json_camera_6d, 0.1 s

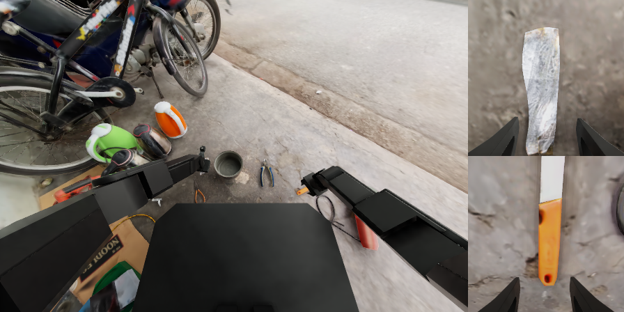R 388 175 705, -3 48 88, 44 79 -42, 44. L -182 73 794, 5 30 95, 99 11 -8, 51. Base. Camera 752, -1 -49 -87
{"right": {"position": [0.388, 0.175, 0.705], "rotation": [0.897, -0.372, 0.239, 0.442, 0.793, -0.419], "gripper": 0.044}, "left": {"position": [-0.182, 0.073, 0.794], "rotation": [0.126, -0.948, 0.292, 0.991, 0.106, -0.084], "gripper": 0.051}, "base": [0.000, 0.000, 0.000]}

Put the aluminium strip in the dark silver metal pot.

{"right": {"position": [0.386, 0.172, 0.714], "rotation": [0.897, -0.368, 0.243, 0.439, 0.799, -0.412], "gripper": 0.044}, "left": {"position": [-0.182, 0.073, 0.794], "rotation": [0.125, -0.948, 0.292, 0.991, 0.105, -0.085], "gripper": 0.054}, "base": [0.000, 0.000, 0.001]}
